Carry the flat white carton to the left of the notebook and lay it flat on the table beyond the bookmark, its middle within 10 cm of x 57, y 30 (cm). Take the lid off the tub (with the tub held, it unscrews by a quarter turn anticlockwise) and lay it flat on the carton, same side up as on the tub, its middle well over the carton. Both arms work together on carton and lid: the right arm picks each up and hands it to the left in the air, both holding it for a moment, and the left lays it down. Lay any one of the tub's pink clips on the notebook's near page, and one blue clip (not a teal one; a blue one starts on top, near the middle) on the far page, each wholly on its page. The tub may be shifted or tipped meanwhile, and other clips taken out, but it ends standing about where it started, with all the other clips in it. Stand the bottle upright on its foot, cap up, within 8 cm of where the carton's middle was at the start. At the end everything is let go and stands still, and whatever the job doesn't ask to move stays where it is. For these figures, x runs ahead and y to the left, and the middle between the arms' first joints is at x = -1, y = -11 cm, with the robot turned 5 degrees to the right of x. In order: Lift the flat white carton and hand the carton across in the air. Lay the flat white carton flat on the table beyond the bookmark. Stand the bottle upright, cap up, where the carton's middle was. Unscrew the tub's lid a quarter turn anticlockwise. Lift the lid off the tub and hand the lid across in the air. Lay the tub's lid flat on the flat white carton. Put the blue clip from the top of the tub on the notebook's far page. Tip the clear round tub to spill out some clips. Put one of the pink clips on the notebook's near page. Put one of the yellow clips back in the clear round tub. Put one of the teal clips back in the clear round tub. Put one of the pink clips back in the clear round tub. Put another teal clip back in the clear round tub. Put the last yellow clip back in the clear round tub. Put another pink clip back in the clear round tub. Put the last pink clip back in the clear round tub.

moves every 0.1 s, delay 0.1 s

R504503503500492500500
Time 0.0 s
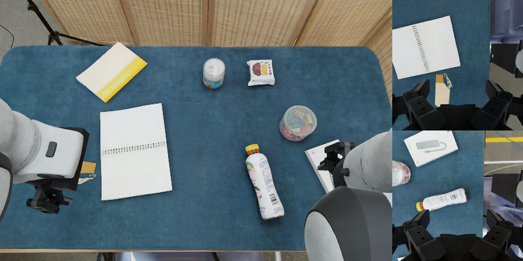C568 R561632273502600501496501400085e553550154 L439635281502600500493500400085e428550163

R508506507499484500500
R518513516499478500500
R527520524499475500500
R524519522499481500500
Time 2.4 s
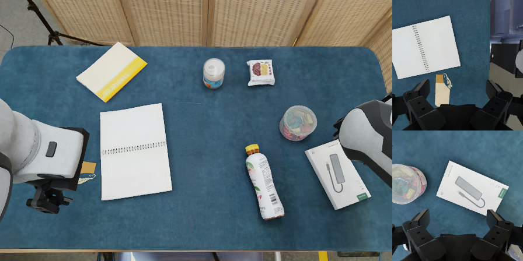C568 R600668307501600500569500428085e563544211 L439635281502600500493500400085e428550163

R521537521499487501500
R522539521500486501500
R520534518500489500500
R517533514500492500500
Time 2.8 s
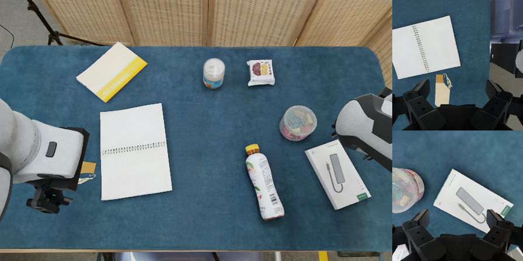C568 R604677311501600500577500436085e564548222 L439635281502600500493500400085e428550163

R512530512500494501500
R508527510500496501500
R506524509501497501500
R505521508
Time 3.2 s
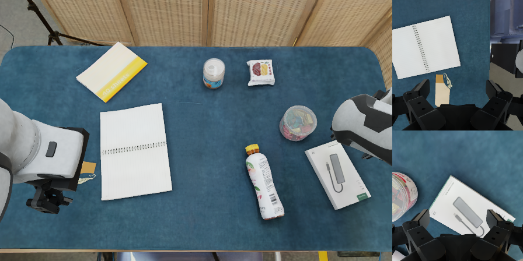C568 R607684313501600499580499440085e564551229 L439635281502600500493500400085e428550163

R505518507501498501500
R505516506
R505515506501498501500
R504515506
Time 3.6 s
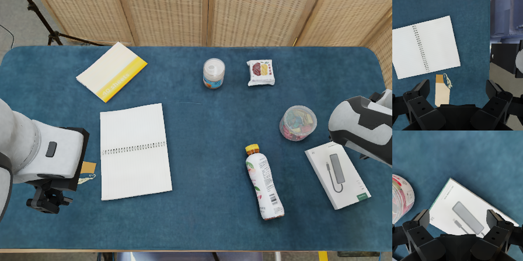C568 R608688314501600499580498440085e565553232 L439635281502600500493500400085e428550163

R504515506
R503512505
R502509505
R502507504
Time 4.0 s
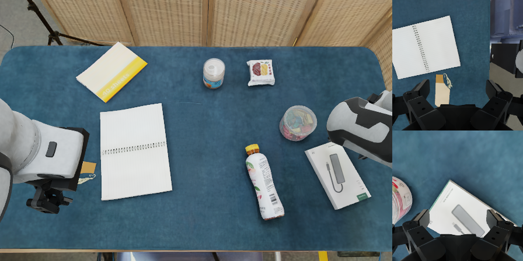C568 R608690314501600499581498441085e565554234 L439635281502600500493500400085e428550163

R502505504
R502505504
R502505503
R502505503
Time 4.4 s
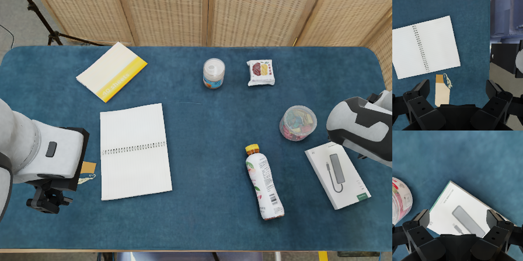C568 R608690315501600500581499441085e566555234 L439635281502600500493500400085e428550163

R501504502
R500503501
hold
hold
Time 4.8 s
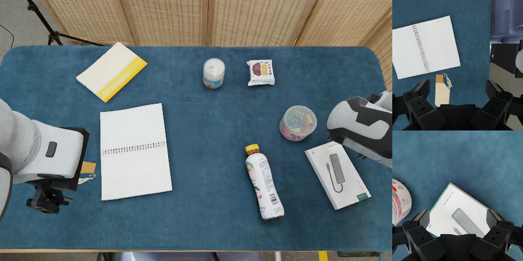C568 R609692315500600500581500442085e566555235 L439635281502600500493500400085e428550163

hold
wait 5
R504507505 L506503503502493496500
R508515511 L511506506504487491500
R510525514 L516510508506481487500
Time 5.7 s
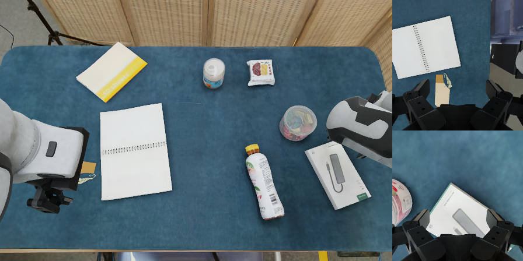C568 R609692316500600500581500441085e567556237 L440635282504600501497501400085e428550163

R511533516 L517514508507478485500
R509539513 L517516507506477484495
R507542510 L517516506505477483495
R501531499 L517515506505476483500
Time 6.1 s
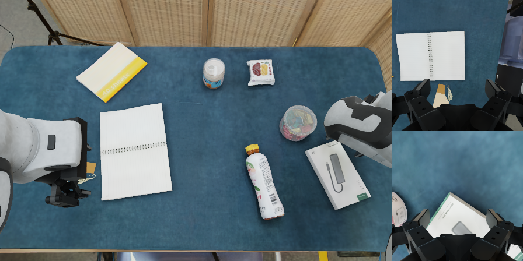C568 R611701319500600500581500441085e568561242 L446638285518598509518506402080e427550162

R497520489 L517515506504476482500
R494508474 L518515505503477482500
R492501461 L519515505502477482500
R493498464 L515511503501483487500
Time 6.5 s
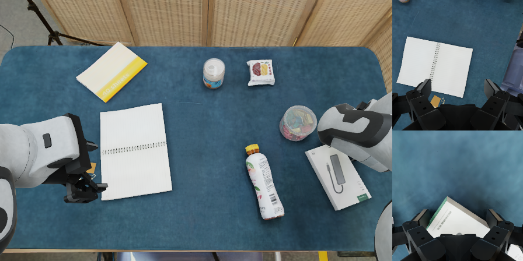C568 R611707316501600500581499441085e569563244 L451641288531593518540504408080e426550162

R491495456 L515511503501484486500
R490492451 L517511504500483484500
R490492460 L513510503500486487500
R489492455 L514512503499485486494
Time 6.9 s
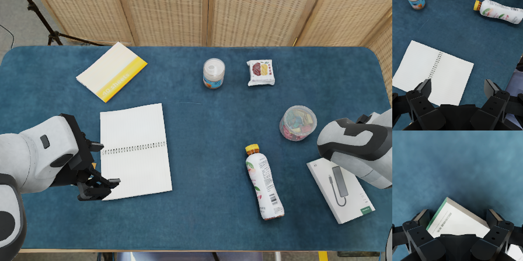C568 R611708305501600499581499441085e569560241 L455643290541588524554498416080e424550162

R489492452 L516513505498484485494
R490492461 L513512505498487488500e494496510
R489492456 L514514505497486487500e493494515
R489492453 L514515507496484485500
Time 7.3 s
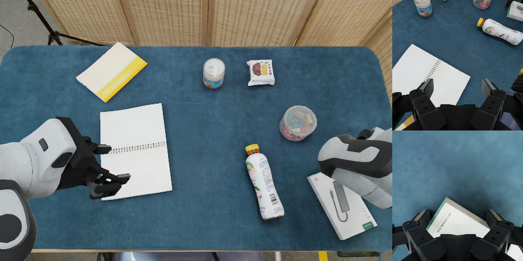C568 R610708296501600499581499441085e569557236 L459644291549582529563490423074e422550164

R490493461 L511514506497488488500
R489493456 L512516506496487487500
R489493453 L514516507496486485500
R490493461 L510514506497489489500
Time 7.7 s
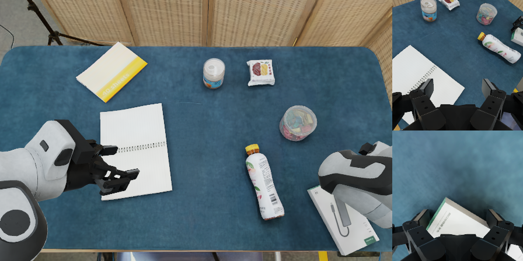C568 R608707286501600500581499441085e570554232 L463646293556575534571477434074e419548168

R491493467 L511516506496489488495
R492493475 L512517507495488485495
R496484486502500508500 L515517509494486482500e495489537
R499476493503501515500 L516519510493486481500e500488541
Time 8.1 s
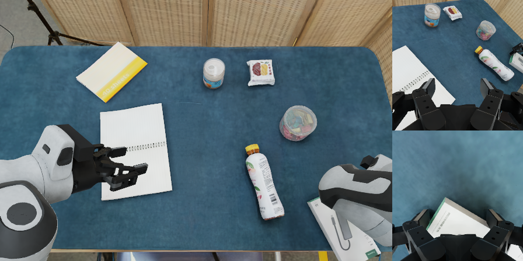C568 R607707279500600500581500441085e570551227 L467648294564566539574462444069e416547174

R500467492505502522500 L516519513493486481500
R502460491507502525500 L516518515492487480500
R501457484509502526500 L518517516492488479500
R499456477510502526500 L518516517492489479500
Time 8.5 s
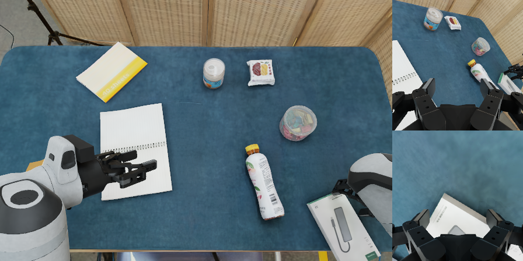C568 R609699276478597505576520439085e573549219 L472652296571555544570443458069e415544183

R497461468511503525500 L517516517492490479494
R497465461512503524500 L517516516492491480494
R497473465510502519500 L513514514493493485500
R497480461511502517500 L512514514494494486500
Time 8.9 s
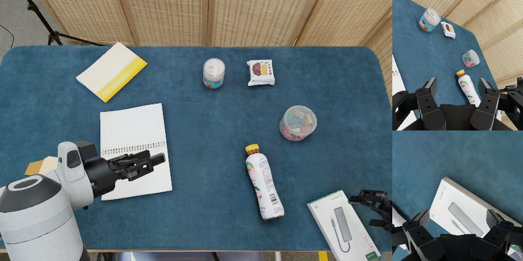C568 R611690267457589517567544440085e575546210 L477655299577543548560426470063e418542193

R495485458511503516500 L513513514494494485500
R493488459511503515500 L512512513494494485500
R494493455513503515500 L512514512494495484500
R494496453514504515500 L513515512493495483500
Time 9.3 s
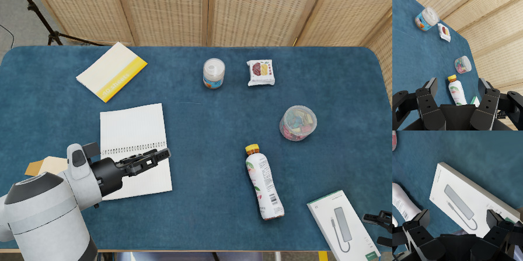C568 R612687255446580527558558443085e577546206 L480656301580533550549416478063e422542201

R494499458513504514500 L512515511493495485500
R495508457515505515500 L513517512492495483500
R495514459516505515500 L514516513491496482500
R495515468514503513500 L512515512492497484500
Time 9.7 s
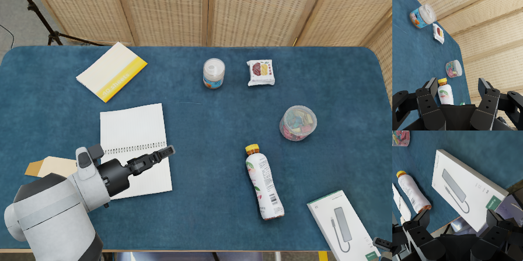C568 R612688243439568542547573451085e583547204 L484658303583521552534407484063e427542211

R497520473514503512500 L512517512491497484494
R498520480514503512500 L511516512492497485494
R498520484513503511500 L511515511492497485500
R499516488510502509500 L508514510494498489500
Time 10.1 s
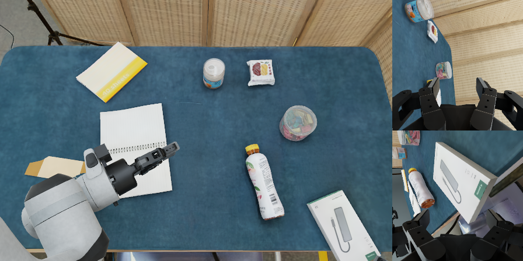C568 R612693236436555553538583460085e594552206 L487660305584511553519402491057e433544220

R499515492509502508500 L508513509494499490500
R498513496509502507500 L507511508495499491500
R497511499508502507500 L507509507495499491500
R497510499508502506500 L507509507496500492500
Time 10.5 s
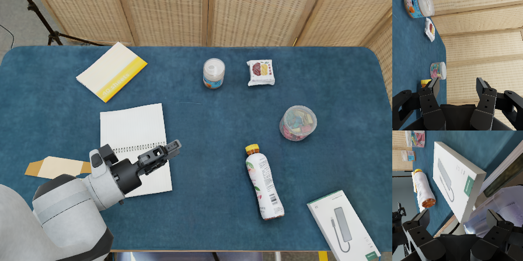C568 R612697234435548559534588466085e602558208 L488661306584506554510401495057e437546227

R496509499507502506500 L508509506496500492500
R496509500507501506500 L508509506496500493500
R496508500507501506500 L508510506496500493500
R497506500506501506500 L506509505496499494500
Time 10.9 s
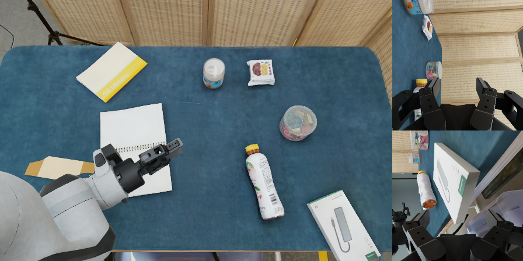C568 R611700233435542563531591471085e608563209 L490662307585502553504400498057e440548231

R497504500504501505500 L504508504497499495500
R497501500503500504500 L503507504498499497500
R497499500502500503500 L502505503
R498497501502500503500 L502504504
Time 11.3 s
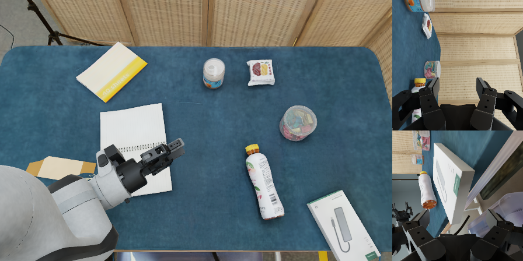C568 R611702233435540565529592473085e611566209 L491663307585501553502400499057e442550234

R498496501501500503500 L502503503
R498497500 L502504503
R498499500 L501504502
L500503501
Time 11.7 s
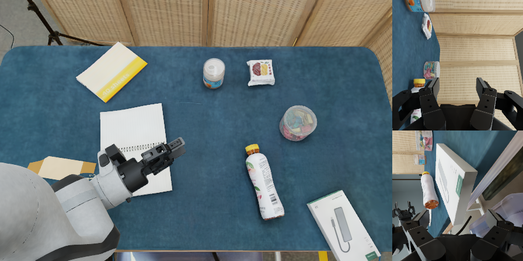C568 R611701234435538565528593474085e611566209 L491664308584500554500400500057e442550235

hold
hold
hold
L499498500
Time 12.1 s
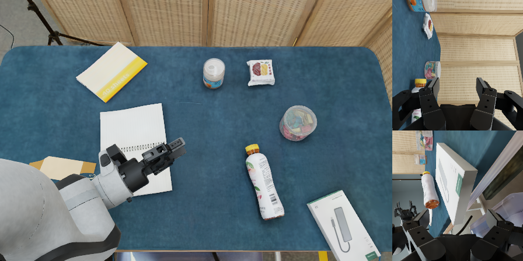C568 R611702233434538565527593474085e611566209 L491665308584500554500400500057e443551236

L499498500
L499498500
L499498500
L499498500
L499498499
R494499506 L500498499
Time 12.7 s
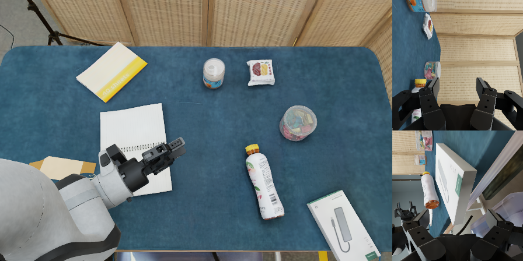C568 R611702234434537565526593473085e611566210 L491665308584500554500400500057e443551236

R488499513 L500498499
R483498519 L500498499
R479499523 L500498499
R476499525 L500498499
R475499525
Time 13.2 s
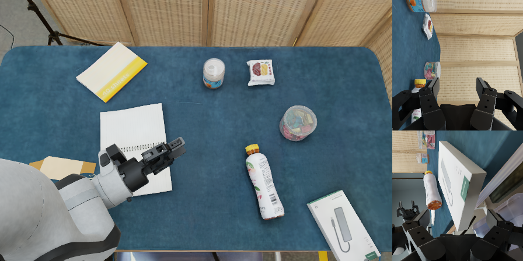C568 R606701239432535565524594475085e611566211 L491664308584500554500400500057e443551236

R482491517498501497460
R489482510498501497460
R496474503498502496460
R499469500498503496460 L500501498
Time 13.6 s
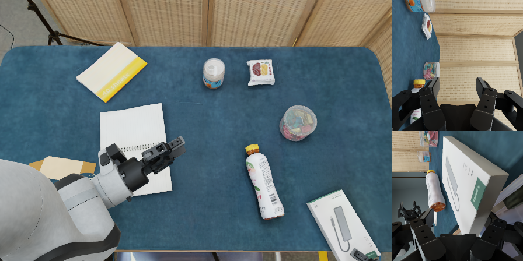C568 R603699243431534564524594476063e608564212 L491664309584500554500400500057e443551235

R499467498498502496460 L500501498
R497465495498501497460
R495473495499500497460
R493481496499500498464
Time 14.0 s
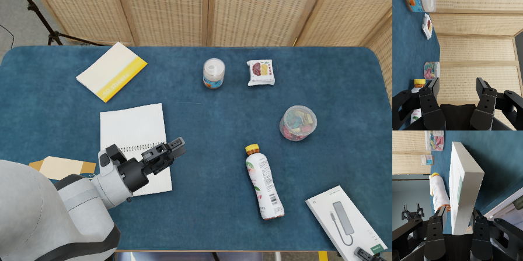C568 R604692243433536565525593474026e602558208 L491664308584500554500400500057e443551235

R486467501501499500474
R479451505502497503482
R466440516504496504485
R456436525505496504486
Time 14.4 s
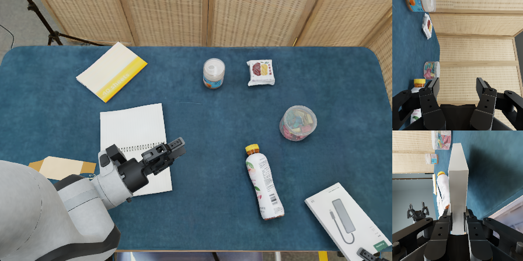C568 R602683245431533564522595476014e595553205 L491664308584500554500400500057e443550235

R449446529505496503486
R446458529504496503490
R447468529504498503490
R461479522503500502490
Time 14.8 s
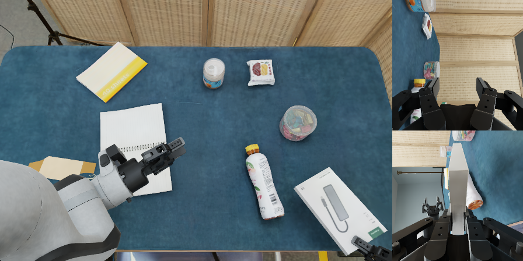C568 R590670253426527561519596481014e584547201 L491664308584500554500400500057e443550235

R463483523503501502490
R463485525503501501490
R459485529504501502490
R465488523
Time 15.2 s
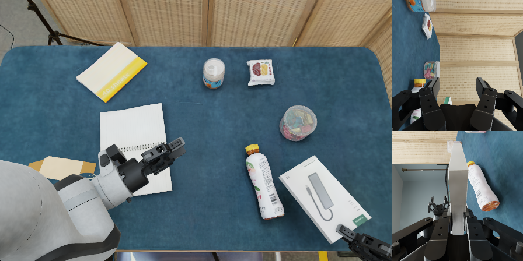C568 R580666259424523561516597484014e578545201 L491664308584500554500400500057e443550235

R463490523
R462491524502501500490
R459492527502501500490
R466494520
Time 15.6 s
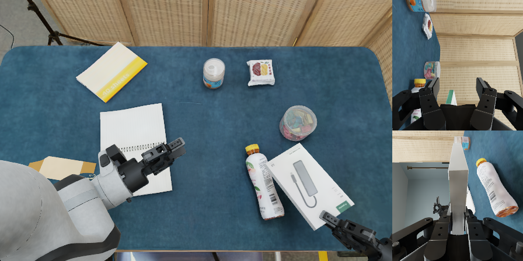C568 R571664266422519560513598487014e575544202 L491664308584500554500400500057e443550235

R465496521501500500490
R464497522501501500490
R460497526502501500490
R467498519
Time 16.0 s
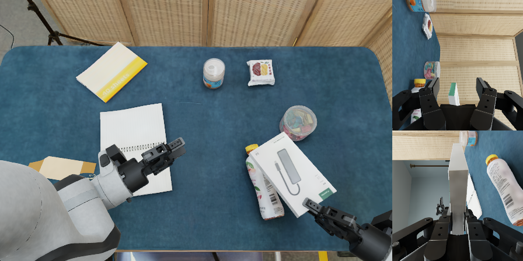C568 R561662273421516559511599488014e572544203 L491664308584500554500400500057e443550235

R465499519502500499490
R464500520502501499490
R460500524503501500490
R467502517
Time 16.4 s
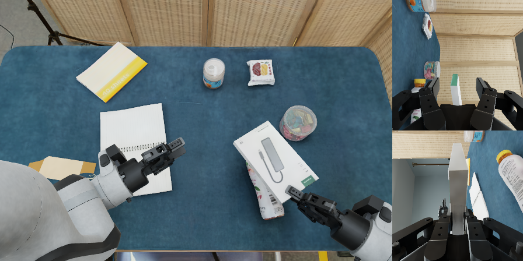C568 R552661280420513559508599490014e570544206 L491664308584500554500400500057e443550235

R466504517
R466506519503501499490
R461507523503501500490
R469508516
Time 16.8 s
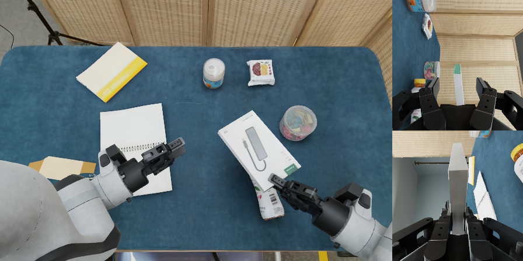C568 R542660287419510558506599492014e568544209 L491664308584500554500400500057e443550235

R467510518503499499490
R468511522504499499490
R466511526504499500490
R471511522504499500490
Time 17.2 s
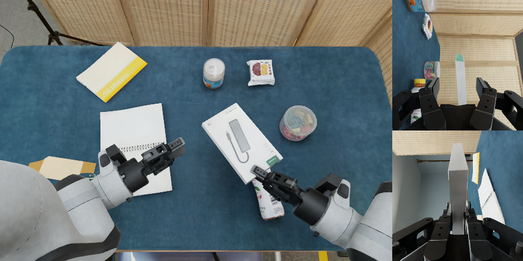C568 R532660292418507557504600494014e567545214 L491664308584500554500400500057e443550235

R473511519504499500490
R478511517504500500490
R480510516504500500490
R482509514504500500490
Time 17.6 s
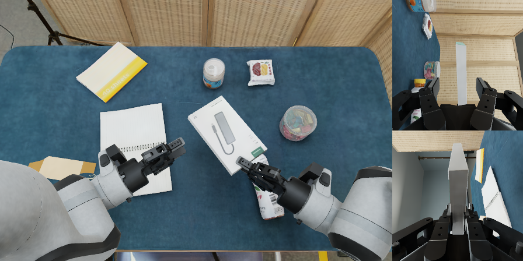C568 R525662297416504555502600495014e567547220 L491664308584500554500400500057e443550235

R484508512504500500490
R486507510504501500490
R488506508504501500490
R489505507504501500490
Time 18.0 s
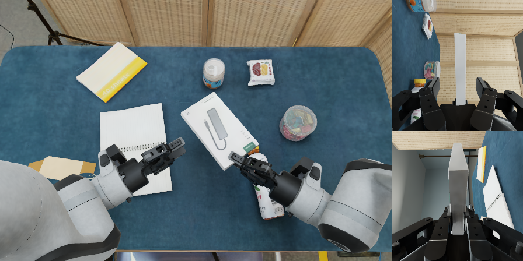C568 R522663300416502554500600496014e568549224 L491664308584500554500400500057e443550235

R489504507504501500490
R489504507504501500490
R491504505503501500490
R493504503503502500490
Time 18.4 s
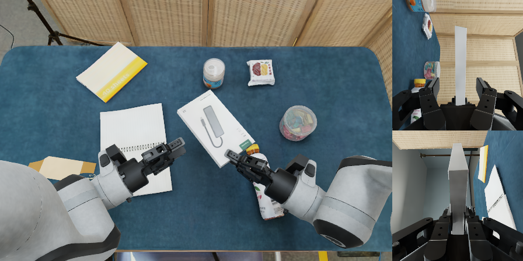C568 R519663301415501553499600497014e568550226 L491664308584500554500400500057e443550235

R495503502503502499490
R496503501503502499490
R497502501503502499490
R497502501503502499490
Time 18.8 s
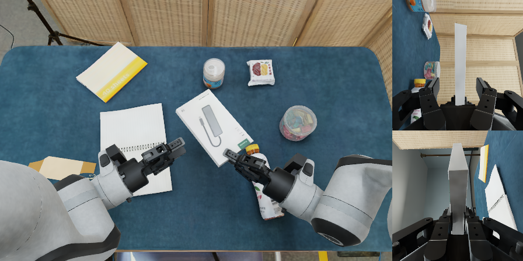C568 R519663302415500553499600498014e568551227 L491664308584500554500400500057e443550235

R497502500
R498502499
R500502499
R501501499
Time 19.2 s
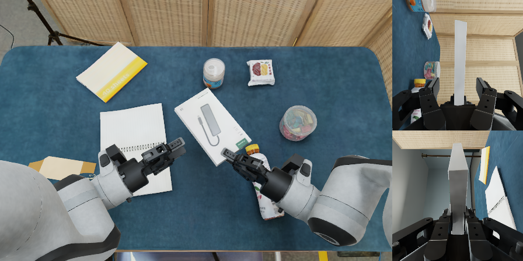C568 R518664302416500554500600500014e568551227 L491664308584500554500400500057e443550235

R502500499
R502499499
R502499499
hold
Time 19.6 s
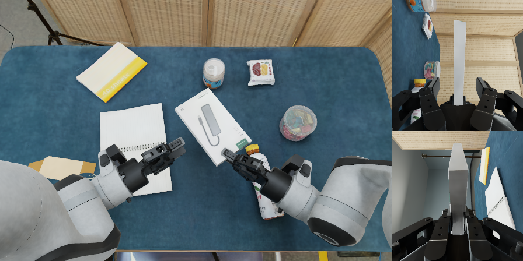C568 R518664302416500555500600500014e568551228 L491664308584500554500400500057e443550235

R500499498
R499499498
R499499498
hold
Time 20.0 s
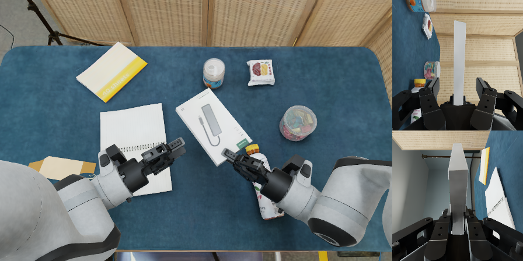C568 R518664302416500555500600500014e568551228 L491664308584500554500400500057e443550235

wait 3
L512499509
L524498518500498500500
L524498518
L526499519
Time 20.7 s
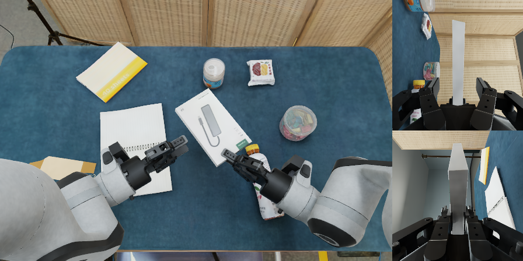C568 R518664302416500555500600500014e568551228 L495663311584500554501400499057e444550235

L525502517
L522504516498498499500
L519506515497498499500
L514507511497498499500
